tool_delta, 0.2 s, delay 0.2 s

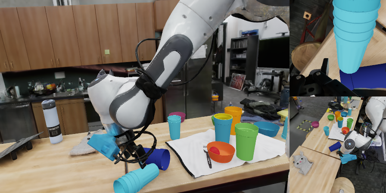R -66 385 544, 22 96 18, -68 2 74, 88. Camera 493, -2 24 97, 100 9 0

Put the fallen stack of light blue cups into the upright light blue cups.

R516498504498497499501
